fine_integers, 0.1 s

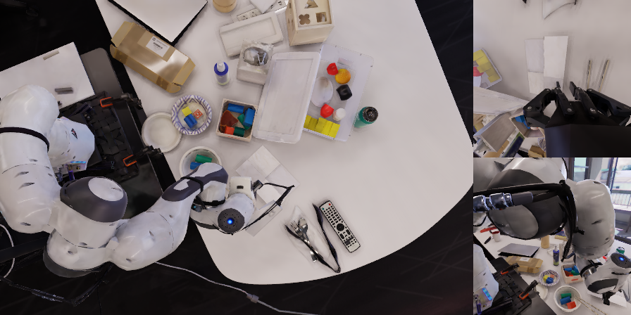R 474 -370 66, 28 11 -95, -89 -35 -30, 30. Camera 436 -316 1342, 3 6 -100, 92 -40 0
47364,-36963,6615,-23845,16159,-2486,3002

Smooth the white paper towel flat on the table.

47191,-36965,10733,-23811,16317,-2387,3678
